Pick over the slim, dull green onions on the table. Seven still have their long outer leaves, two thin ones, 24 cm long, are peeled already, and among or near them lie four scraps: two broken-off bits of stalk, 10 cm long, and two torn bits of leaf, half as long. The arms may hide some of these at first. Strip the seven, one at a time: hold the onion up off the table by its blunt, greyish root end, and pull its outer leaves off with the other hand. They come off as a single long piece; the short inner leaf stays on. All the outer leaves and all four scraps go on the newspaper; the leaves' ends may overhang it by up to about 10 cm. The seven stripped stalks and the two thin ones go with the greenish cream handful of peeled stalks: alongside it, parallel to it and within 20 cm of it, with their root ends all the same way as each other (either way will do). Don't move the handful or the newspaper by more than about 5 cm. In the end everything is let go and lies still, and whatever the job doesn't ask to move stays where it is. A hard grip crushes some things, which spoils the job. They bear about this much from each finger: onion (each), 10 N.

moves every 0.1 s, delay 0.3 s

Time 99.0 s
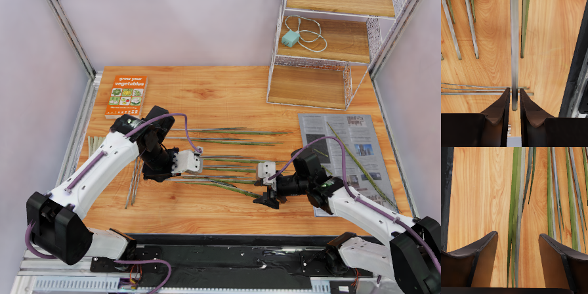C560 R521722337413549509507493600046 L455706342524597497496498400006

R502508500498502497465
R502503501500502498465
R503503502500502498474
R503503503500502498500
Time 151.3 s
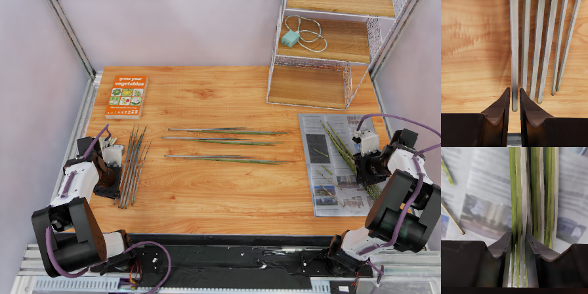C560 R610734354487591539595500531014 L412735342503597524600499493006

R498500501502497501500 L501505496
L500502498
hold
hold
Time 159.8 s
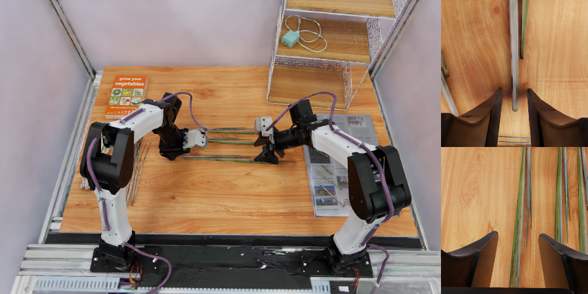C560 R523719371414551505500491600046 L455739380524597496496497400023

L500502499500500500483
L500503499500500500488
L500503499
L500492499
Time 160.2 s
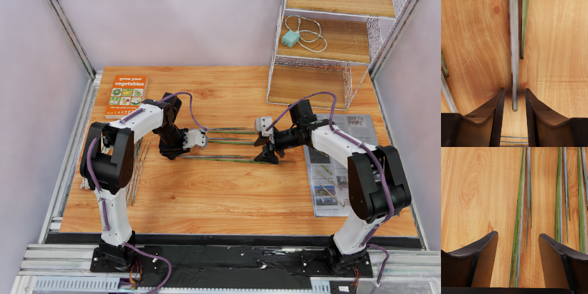C560 R523719371414551505500491600046 L455739380524597496496497400006

L500481499
L500457497500499500500
L500436494
L499421487501496500500
L498413477501494500500
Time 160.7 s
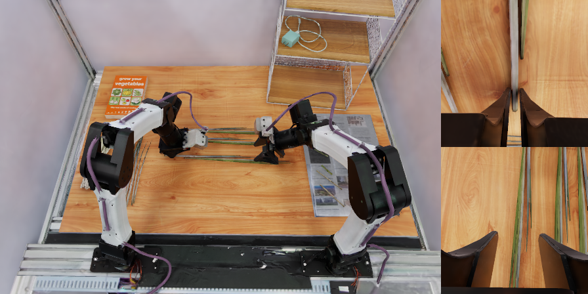C560 R523719371414551505500491600046 L455738380524597496496496400006

L497426471499493500500
L495444468497493501500
L495469473495494502500
L495485480495495502500
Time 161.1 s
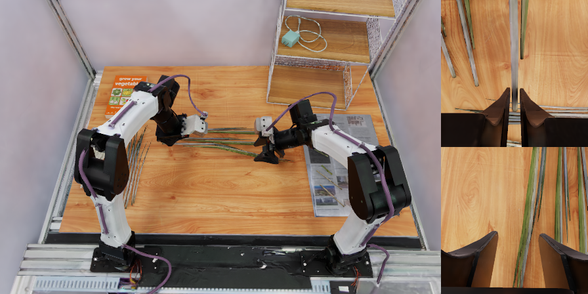C560 R523719371414551505500491600046 L457717380525597500497501400006

L496492488497496501500
L497492493500496501500
L497492496501497500500
L498492497501497500500
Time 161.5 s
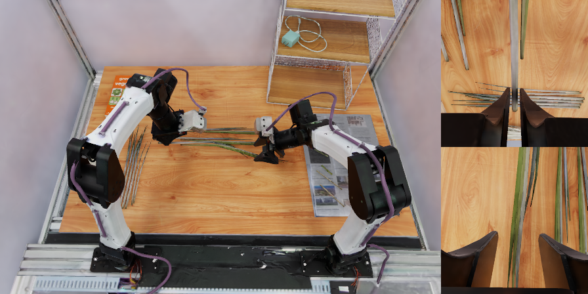C560 R523719371414551505500491600046 L456708374524597497500497400006

L498492497
L498493498
L498495499
L499498501
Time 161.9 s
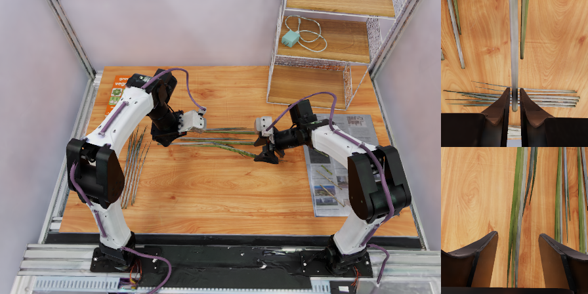C560 R523719371414551505500491600046 L456708373524597497501496400006

hold
L499502502
L499502502
L499502502
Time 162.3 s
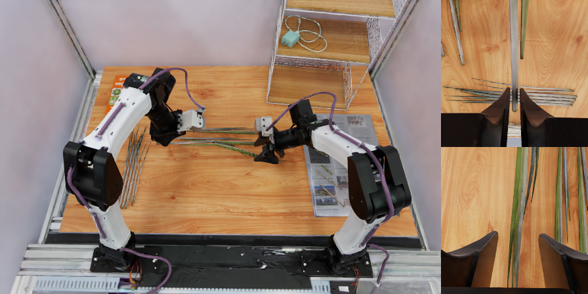C560 R523719371414551505500491600046 L456706373524597498503497400006

L499502502
L499502502
L499502502
L500502501
L500502501
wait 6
R500509500497501498500
R500519500494502496500
R501528499491503495500
R501534499490503493500
R500527499492502494500
R500520499495501496500
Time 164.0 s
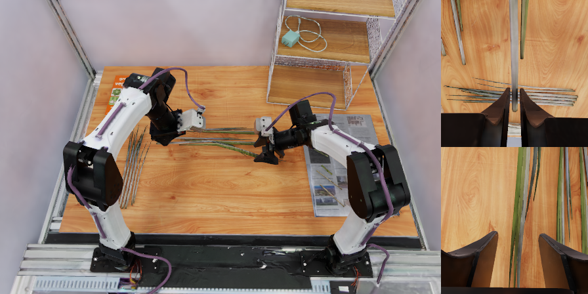C560 R523721371414551504501494600046 L456706373524597499503498400006

R499510500498501497465
R499505501499501498465
R499503501500500498474
R499503500
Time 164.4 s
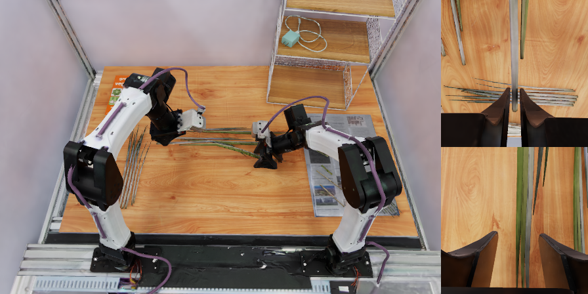C560 R524729371417555501503503600037 L456706373524597498503498400006

R499503500
R499503500
R499503500
hold
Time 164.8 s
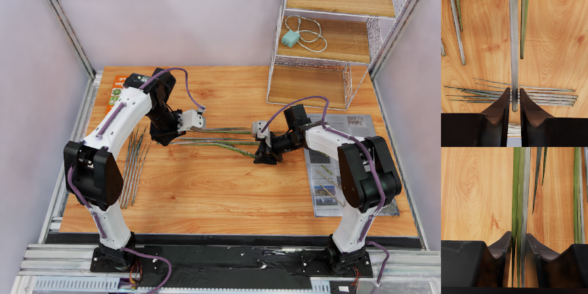C560 R524729371417556501503503600013 L456706373524597498503498400006

R501497500500500498500
R502491500500500496500 L499500500
R504480499500500491500 L498500500
R506471497500500486500 L497500500
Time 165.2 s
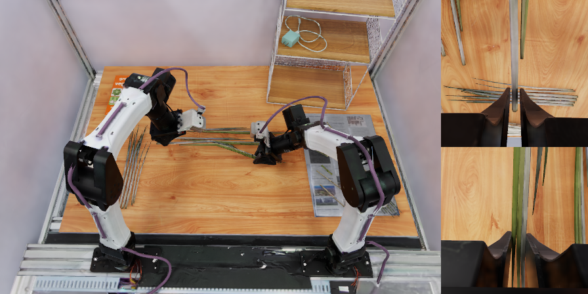C560 R523730371418557501503503600013 L456706373524597498503498400006

R509462495501500481500 L497500499
R512456492501499478500 L496500499
R518458489501499478500 L493500499
R524464487499499479500 L491500498
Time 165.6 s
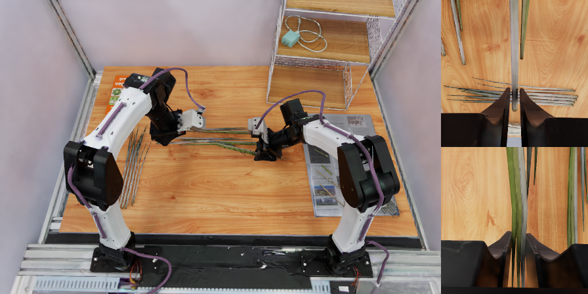C560 R524725373425566502505503600013 L455706373524597498503498400006

R534479485498499482500 L488500498
R541488485497499484500 L485500497
R544492486497499488500 L483498497
R545490489498499490500 L483497496
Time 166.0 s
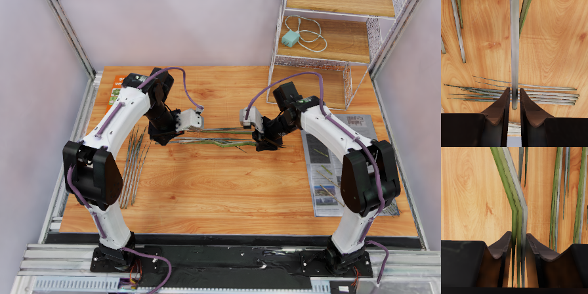C560 R526715374436577503504499600013 L454706373524597498503498400006

R544484493500500492500 L483495496
R541478494501499494500 L483493494
R535466493502498495500 L484490493
R532455493502498497500 L485486492
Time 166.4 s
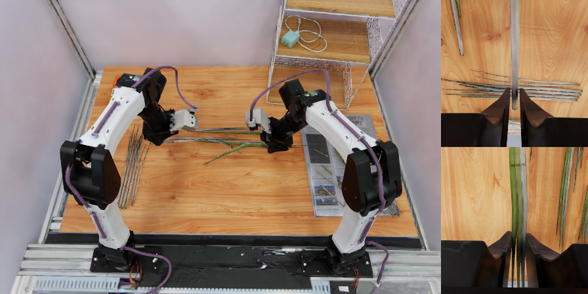C560 R535714372446584499504503600013 L449707374523597498504497400006

R526455491501498498500 L488485492
R525453489500500499500 L489483491501500499500
R525455487498502499500 L488480492502498499500
R524459486497503499500 L489479492503497498500
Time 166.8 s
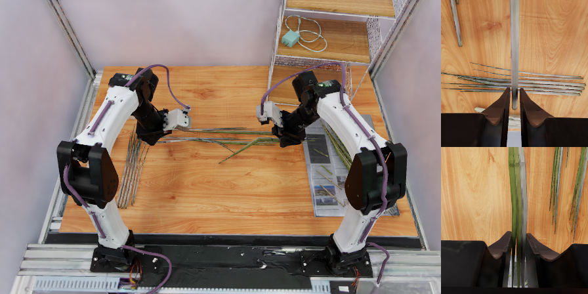C560 R544707374449586502504500600013 L444708374523597497504496400006

R528464490497509499500 L485480490504491498500
R531473492496515499500 L483482488505485498500
R537485496494521499500 L480486483505479498500
R540491500495526500500 L479489481505474498500
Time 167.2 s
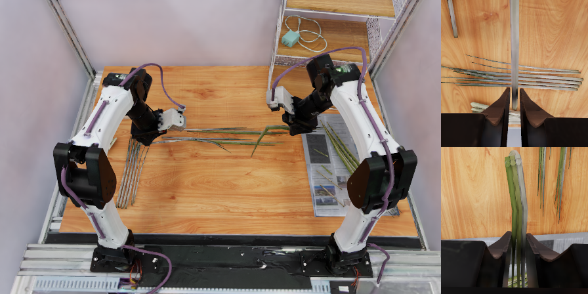C560 R549693376449586506506497600013 L441706373523597497506496400006

R541496503496529500500 L479492484506471498500
R541498505497531501500 L479493487506470498500
R540499507498531501500 L478494488506469498500
R540499508499531501500 L477494489507469498500
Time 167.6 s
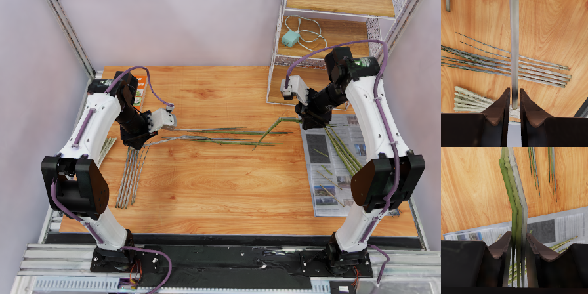C560 R560688377451586513527500596013 L434704368524597505527498404006

R541499509500531500500 L477494489507469499500
R541499510501532500500 L478494489507469499500
R541499510501532500500 L478493490507469499500
R541498510501532500500 L477495490507469499500
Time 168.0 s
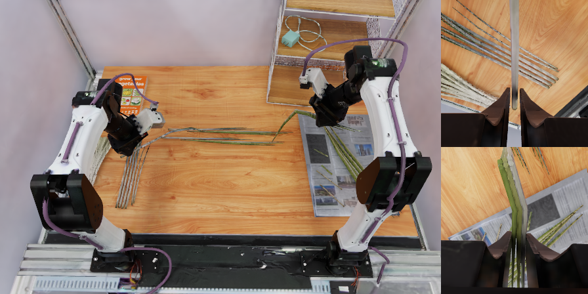C560 R571689381456587524553502585013 L427704363522597515553501415006

R541498511502532499500 L476495490507469499500
R542499511501532499500 L476495490507469499500
R539505508501531499500 L476495490507469499500
R538511504501529499500 L476495490507469500500
